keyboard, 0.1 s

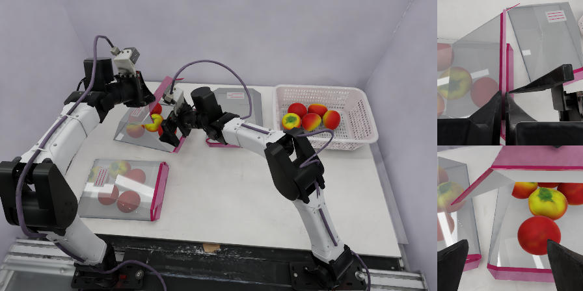R -187 689 556, -90 32 28, 31 3 95, 89. L -225 593 604, 44 48 75, 89 -30 -34, 3. Camera 838, -2 82 57, 100 3 0

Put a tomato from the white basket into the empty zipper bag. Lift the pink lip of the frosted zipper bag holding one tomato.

R> d11 r5 l1 L> a1 x3
